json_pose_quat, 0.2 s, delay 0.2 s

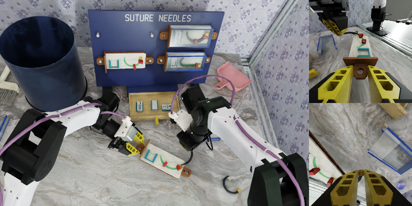R 298 -210 77, 1 1 -100, 61 -79 0, 11. L 291 -41 57, -45 -83 -32, -88 48 1, 28. Camera -1 2 841, 51 -11 -85, -4 -99 11
{"right": {"position": [0.298, -0.210, 0.077], "rotation": [0.003, -0.947, -0.321, -0.008], "gripper": 0.011}, "left": {"position": [0.291, -0.041, 0.057], "rotation": [0.503, 0.417, -0.697, 0.295], "gripper": 0.028}}

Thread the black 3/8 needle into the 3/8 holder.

{"right": {"position": [0.293, -0.209, 0.075], "rotation": [0.002, -0.947, -0.320, -0.002], "gripper": 0.000}, "left": {"rotation": [0.504, 0.417, -0.697, 0.296], "gripper": 0.014}}
